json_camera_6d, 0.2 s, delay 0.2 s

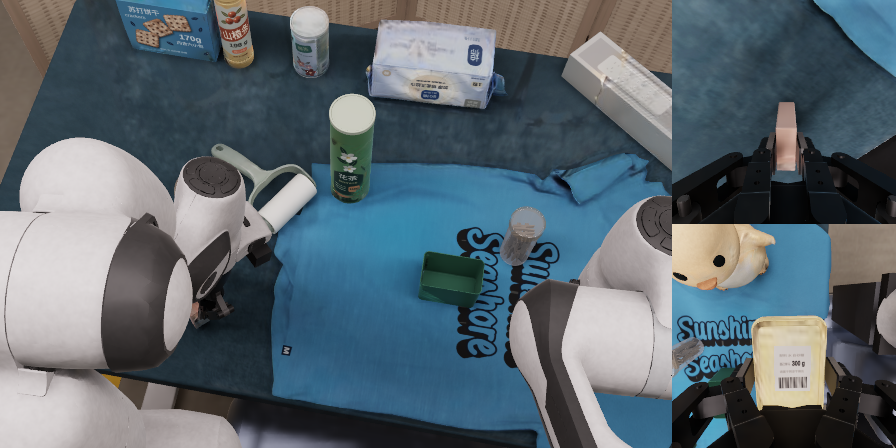R 301 145 1037, 0 44 90, -18 88 -43, 61. L -202 120 1256, -17 54 83, 58 73 -36, 17. Camera 1237, 0 -44 -90
{"right": {"position": [0.301, 0.145, 1.037], "rotation": [0.984, 0.161, -0.077, -0.179, 0.884, -0.432], "gripper": 0.061}, "left": {"position": [-0.202, 0.120, 1.256], "rotation": [0.798, -0.415, 0.436, 0.577, 0.734, -0.357], "gripper": 0.017}}

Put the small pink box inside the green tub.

{"right": {"position": [0.301, 0.145, 1.037], "rotation": [0.984, 0.161, -0.078, -0.179, 0.883, -0.433], "gripper": 0.021}, "left": {"position": [-0.202, 0.094, 1.203], "rotation": [0.798, -0.415, 0.436, 0.577, 0.734, -0.357], "gripper": 0.017}}
